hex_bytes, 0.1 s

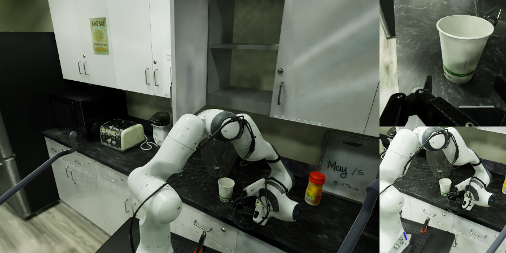R 236 782 992, -56 37 74, 80 1 60, 88. Camera 841, 0 36 93, 100 0 0

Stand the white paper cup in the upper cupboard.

7FA80E89A800800800000
